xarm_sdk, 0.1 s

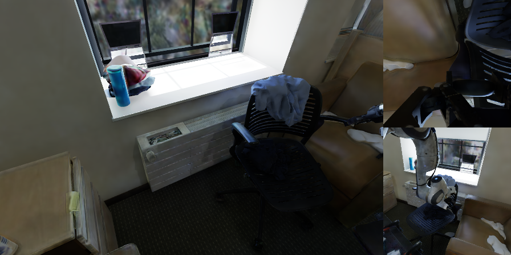R 602 -46 -9, 53 -1 -85, -1 100 -2, 53. Camera 39 886 583, 74 -14 -66, -18 -98 2
arm.set_servo_cartesian([602.2, -45.9, -8.7, -178.8, 32.2, -178.7])
arm.set_gripper_position(512)

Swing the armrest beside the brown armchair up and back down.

arm.set_servo_cartesian([589.1, -41.4, -28.4, -179.9, 30.0, -180.8])
arm.set_gripper_position(129)
